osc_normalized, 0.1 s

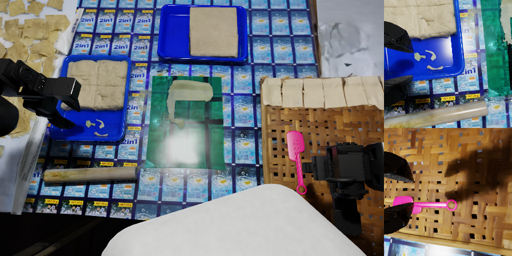R 269 -335 154, 17 -25 -95, 5 97 -24, 36. L 449 357 133, -3 -18 -98, -98 18 0, 40. Camera 155 17 871, 32 -1 -95, -4 -100 0

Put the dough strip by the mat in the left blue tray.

[0.000, 0.000, 0.000, 0.000, 0.000, 0.000, 0.21, 0.000, -0.008, -0.013, -0.002, 0.003, -0.001, 0.11]
